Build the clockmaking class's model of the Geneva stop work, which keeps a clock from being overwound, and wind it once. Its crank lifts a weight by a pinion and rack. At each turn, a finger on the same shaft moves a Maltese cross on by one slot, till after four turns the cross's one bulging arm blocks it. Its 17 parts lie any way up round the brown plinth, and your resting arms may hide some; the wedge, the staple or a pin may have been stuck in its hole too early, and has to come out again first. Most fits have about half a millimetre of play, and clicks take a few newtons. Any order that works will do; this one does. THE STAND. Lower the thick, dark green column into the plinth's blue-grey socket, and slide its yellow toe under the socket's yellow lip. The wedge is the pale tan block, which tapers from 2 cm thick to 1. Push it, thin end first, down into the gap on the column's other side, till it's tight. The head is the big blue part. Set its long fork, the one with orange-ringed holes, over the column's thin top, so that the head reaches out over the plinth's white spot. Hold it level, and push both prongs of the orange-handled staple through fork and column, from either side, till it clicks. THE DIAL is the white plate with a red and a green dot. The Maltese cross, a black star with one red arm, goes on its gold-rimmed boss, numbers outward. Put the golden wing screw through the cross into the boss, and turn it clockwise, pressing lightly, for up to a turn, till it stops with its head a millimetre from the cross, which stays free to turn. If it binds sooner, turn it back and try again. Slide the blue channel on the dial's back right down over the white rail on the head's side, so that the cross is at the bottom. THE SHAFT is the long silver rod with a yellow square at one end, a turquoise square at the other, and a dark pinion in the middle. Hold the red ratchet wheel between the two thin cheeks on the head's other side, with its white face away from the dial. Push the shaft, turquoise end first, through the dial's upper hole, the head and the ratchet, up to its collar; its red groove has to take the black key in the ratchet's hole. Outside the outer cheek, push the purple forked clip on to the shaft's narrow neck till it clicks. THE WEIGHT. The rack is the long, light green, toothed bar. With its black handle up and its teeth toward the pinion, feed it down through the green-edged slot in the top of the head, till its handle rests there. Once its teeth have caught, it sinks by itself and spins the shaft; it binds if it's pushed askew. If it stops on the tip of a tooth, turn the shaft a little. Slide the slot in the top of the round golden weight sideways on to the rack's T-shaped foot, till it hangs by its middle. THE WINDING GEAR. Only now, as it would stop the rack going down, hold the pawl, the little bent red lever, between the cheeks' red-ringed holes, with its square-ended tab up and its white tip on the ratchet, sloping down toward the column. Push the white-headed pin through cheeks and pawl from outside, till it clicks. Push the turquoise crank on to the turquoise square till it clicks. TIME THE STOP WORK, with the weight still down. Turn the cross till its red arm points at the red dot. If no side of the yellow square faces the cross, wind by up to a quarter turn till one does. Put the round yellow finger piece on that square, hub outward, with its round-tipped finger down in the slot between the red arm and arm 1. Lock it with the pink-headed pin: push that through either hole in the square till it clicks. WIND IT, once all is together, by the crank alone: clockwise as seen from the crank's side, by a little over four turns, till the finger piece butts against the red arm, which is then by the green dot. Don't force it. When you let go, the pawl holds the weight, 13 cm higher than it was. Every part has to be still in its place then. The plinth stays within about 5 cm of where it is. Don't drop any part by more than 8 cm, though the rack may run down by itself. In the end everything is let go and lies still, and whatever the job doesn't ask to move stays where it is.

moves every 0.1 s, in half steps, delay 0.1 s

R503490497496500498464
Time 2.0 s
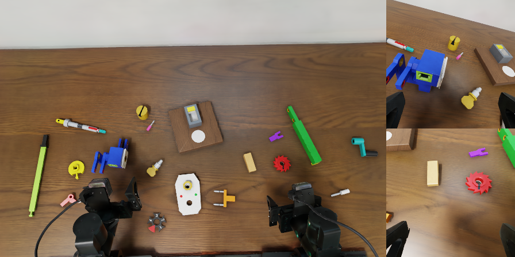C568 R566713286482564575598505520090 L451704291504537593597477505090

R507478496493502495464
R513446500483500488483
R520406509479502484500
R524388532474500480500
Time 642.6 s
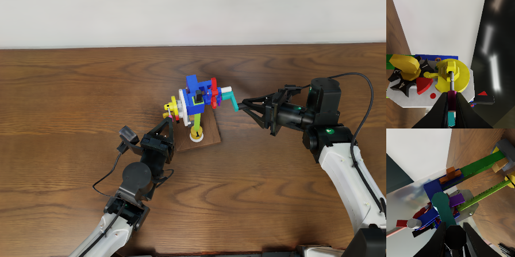C568 R534675336415534541511587452016 L488675325528504596500400504007

L498502504497500500493
L498502507
L496502508
L498502510
L499502511
L499502511
L499502511
L499502511
L499502511
L498500510
L498500507
L499500506
hold
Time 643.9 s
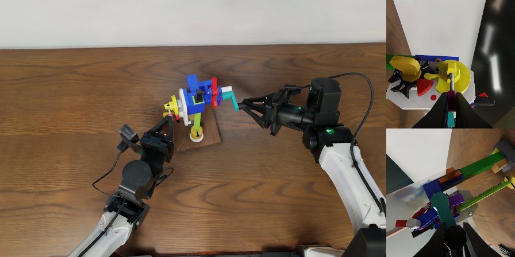C568 R534675336415534541512587452016 L488675325528504596500400505007

hold
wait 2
L500500503
L499500506
L499500508
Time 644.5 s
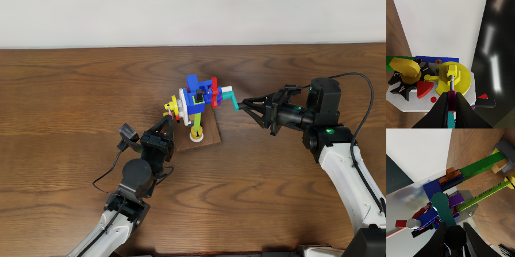C568 R534675336415534541512587452016 L487675326528505596500400505007

L498500510
L498500510
L498500510
L496500508499498498493
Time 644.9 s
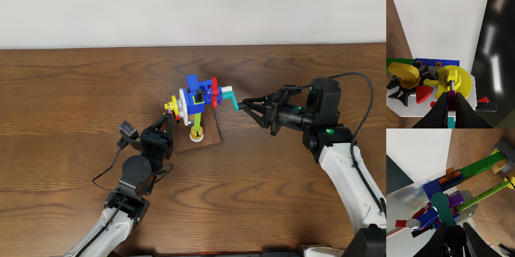C568 R534675336415534541512587452016 L487675328528505596500400506007

L494500508
L492498509500496500493
L489500509
L488500507500494500493
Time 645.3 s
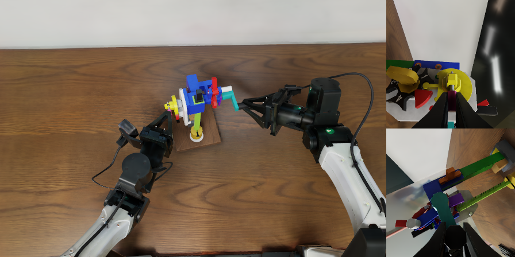C568 R534675336415534541512587452016 L487675329528506596500400506007

L488500507500494500493
L495500504
L502500499500498500493
L503500495500500500493
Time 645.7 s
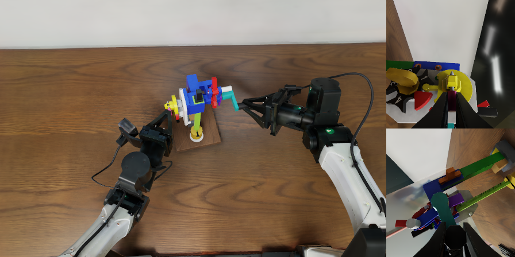C568 R534675336415534541511587452016 L487675329528506596500400506007

L505500493
L503498495
L502500493
L502498493
L502500493
L503498495
L501498494
L502498496
L502498496
hold
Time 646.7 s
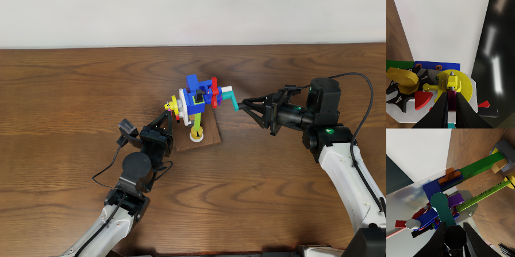C568 R534675336415534541511587452016 L487675329527506596500400506007

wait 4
L499500498
L497500497
L499500496
L501500494
L499500493
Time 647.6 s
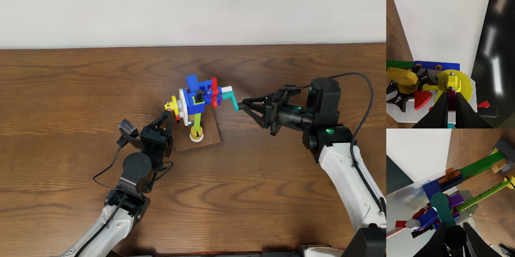C568 R534675336415534541511587452016 L487675329527506596500400507007

L499500493
L499500493
L499500496
L499502496
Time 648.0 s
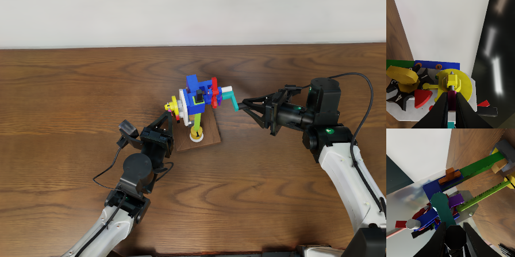C568 R534675336415534541511587452016 L487675328526506596500400507007

L499502496
L499502496
hold
hold
hold
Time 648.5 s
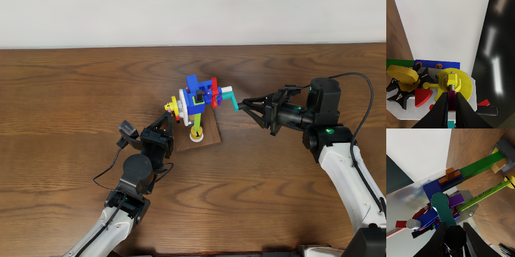C568 R534675336415534541511587452016 L487675328527506596500400507007

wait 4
L497500503
L495500504
L494500505
L495500507
L498500504
L498500504
L498500504
L498500504
L498500504
L498500504
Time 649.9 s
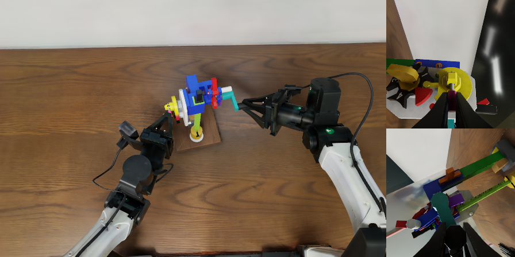C568 R534675336415534541511587452016 L487675328527506596500400506007

L498500504
L498500504
L498500504
hold
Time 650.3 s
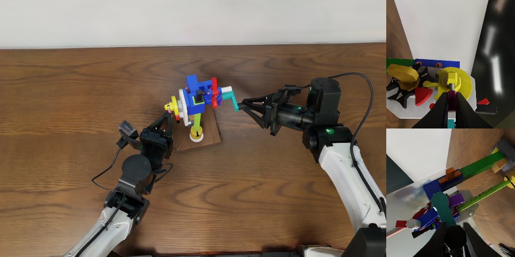C568 R534675336415534541511587452016 L487675328528506596500400506007

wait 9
L500500503
L501500504
L501500504
hold
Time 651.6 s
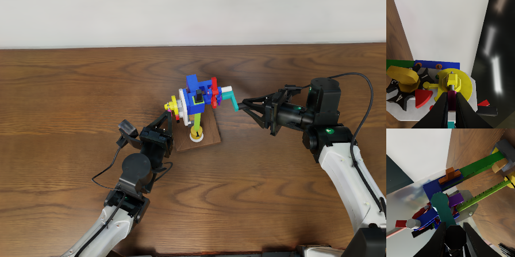C568 R534675336415534541511587452016 L487675329527506596500400506007

hold
hold
hold
L500500500500500500526
L500500500500500500526
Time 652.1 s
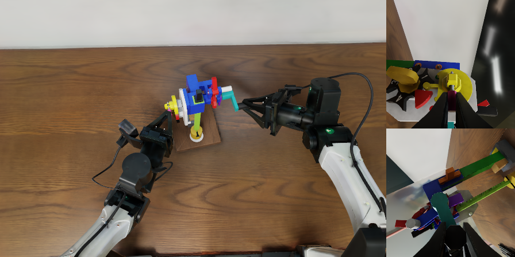C568 R534675336415534541511587452016 L487675329527506596500400506011

L500502500500500500517
L500514497
L500514497
L500516497
L500514497
L499514496
L499512496
L499512496
L499512496
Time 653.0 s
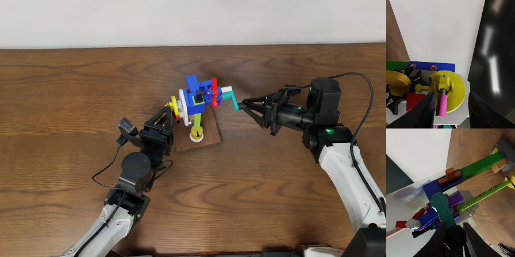C568 R534675336415534541511587452016 L487674329527504596499400505032

L500508497
L499504498
hold
hold
